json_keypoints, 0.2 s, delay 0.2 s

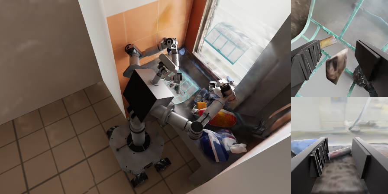R 708 -185 160, 96 -1 -28, -2 -100 0, 39. L 339 194 26, 44 37 -82, 64 -77 0, 56. Camera -468 -623 1440, 28 47 -84, 86 -51 0
{"right": {"points": [592.4, -183.8, 193.4, 708.2, -156.0, 160.2, 707.3, -215.0, 160.1]}, "left": {"points": [287.1, 149.7, 125.0, 363.8, 164.4, 26.3, 314.9, 222.8, 26.3]}}

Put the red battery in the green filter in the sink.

{"right": {"points": [549.9, -181.1, 219.1, 665.6, -154.7, 185.9, 664.8, -211.0, 185.8]}, "left": {"points": [276.8, 138.1, 174.2, 353.7, 152.5, 75.6, 304.9, 210.9, 75.4]}}
